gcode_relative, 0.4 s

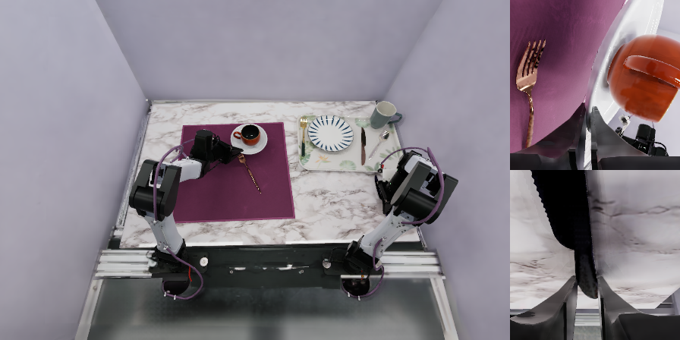R 203 -476 13, -13 1 -99, 4 -100 -1, 18. L 426 106 84, 69 -54 -49, 39 -30 87, 5. Camera -158 32 947, 49 0 -87, 1 -100 0

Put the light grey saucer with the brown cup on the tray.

T1 G91 G1 X0.0 Y0.0 Z0.0 A0.0 B0.0 C0.0 S31.5
T2 G91 G1 X0.8 Y0.9 Z0.4 A0.0 B-0.3 C0.1 S0.0
